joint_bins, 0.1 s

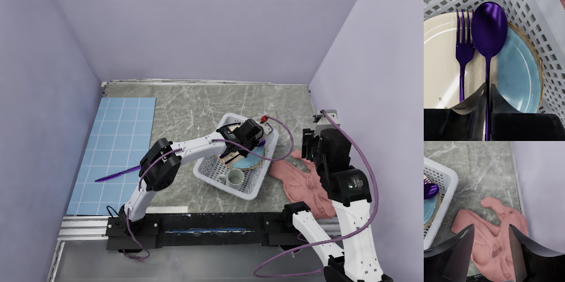R joints 10 40 67 -58 22 -4, 194 -336 317, 85 -23 -47, -13 -96 25, 46. L joints -59 123 101 -27 -5 0, 294 -156 103, 40 -52 -76, -83 -56 -6, 5. Camera -175 24 970, 50 -3 -86, -2 -100 2

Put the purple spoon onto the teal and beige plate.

128 128 128 128 128 128 136 128 128 128 128 128 128 0
